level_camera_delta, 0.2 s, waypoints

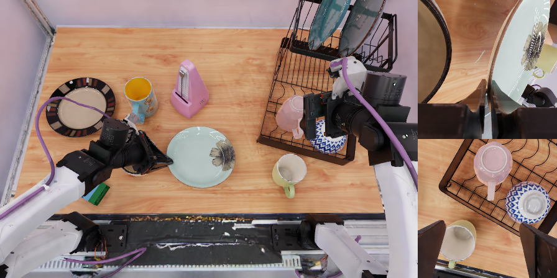R 279 582 290, -16 73 67, 97 -2 26, 85. L -102 724 228, 62 69 38, 63 -72 29, 5. Camera 819, 2 93 37, 100 -2 0

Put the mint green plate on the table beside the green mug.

R500500500500500500501 L570513510514516485495
